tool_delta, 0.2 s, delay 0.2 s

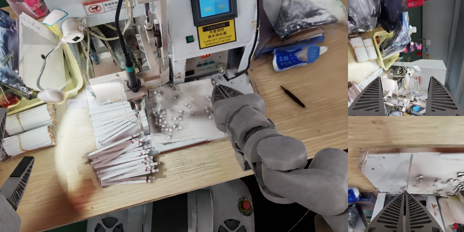R 106 766 335, -17 70 70, -97 0 -23, 1. L -257 556 157, 2 34 94, -1 -94 34, 119. Camera 798, 0 94 33, 100 0 0

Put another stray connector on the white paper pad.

R494521517502500502499
